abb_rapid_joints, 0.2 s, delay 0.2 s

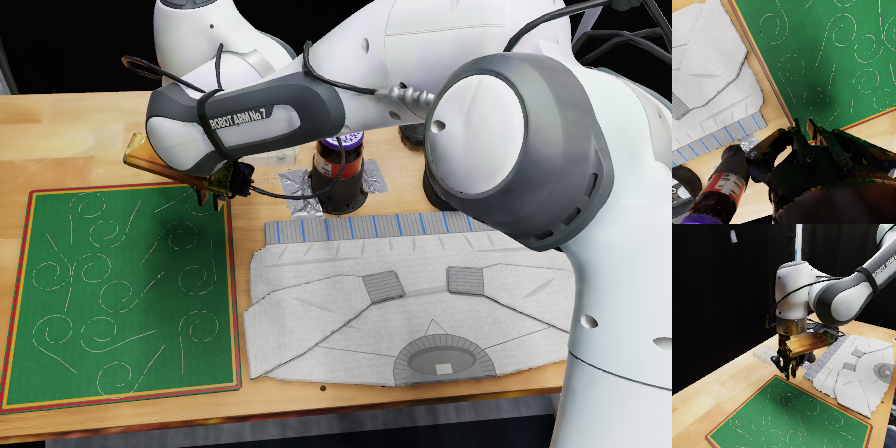R joints -9 47 41 -96 -37 129 68, 598 299 63, -3 1 -100, 37 93 0, 16. Camera -8 214 856, 57 -10 -81, -6 -100 8
MoveAbsJ [-8.6,46.8,41.2,-95.6,-36.6,128.7,67.9], vmax, fine, tool0;
g_MoveTo 16.3;

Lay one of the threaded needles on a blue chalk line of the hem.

MoveAbsJ [-11.5,44.6,43.3,-104.8,-42.2,133.5,55.6], vmax, fine, tool0;
g_MoveTo 15.9;
